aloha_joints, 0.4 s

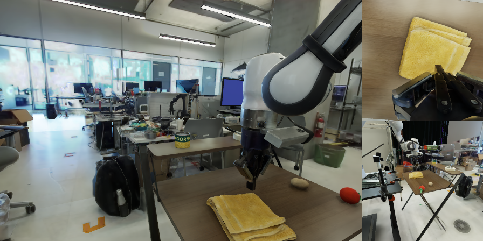R joints 7 38 8 -110 -11 148 15, 598 157 108, 0 -1 -100, -14 99 -1, 0. Camera 264 527 367, 90 -40 -18, -40 -92 4
[0.115, 0.662, 0.139, -1.923, -0.199, 2.575, 0.254, 0.00]

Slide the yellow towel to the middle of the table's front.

[0.132, 0.797, 0.117, -1.855, -0.209, 2.643, 0.263, 0.00]
